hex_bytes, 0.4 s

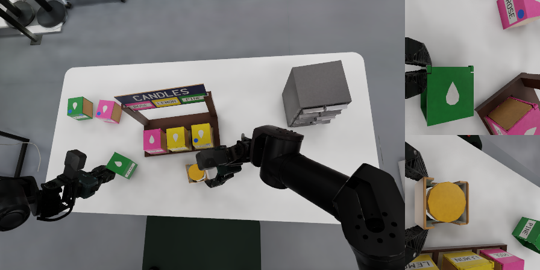R -122 830 81, -62 77 -14, -22 0 98, 62. L -460 836 93, 21 89 40, 89 0 -45, 3. Camera 861, -15 96 24, 99 15 0

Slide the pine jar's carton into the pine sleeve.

81C8118B18058067F96B18539CC8296BD8269B7FFF
